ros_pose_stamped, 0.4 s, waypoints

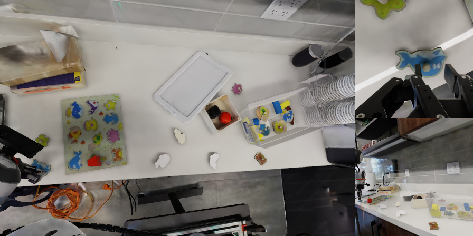R 379 597 30, -18 -3 -98, -47 -88 11, 36. Camera 454 200 700, 16 -17 -97, -4 -99 17
pose: {position: {x: 0.3791, y: 0.5968, z: 0.0304}, orientation: {x: 0.966, y: -0.245, z: -0.082, w: 0.034}}
gripper: {position: 0.0356}

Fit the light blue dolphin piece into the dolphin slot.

pose: {position: {x: 0.3829, y: 0.6010, z: 0.0195}, orientation: {x: 0.965, y: -0.249, z: -0.076, w: 0.021}}
gripper: {position: 0.0357}
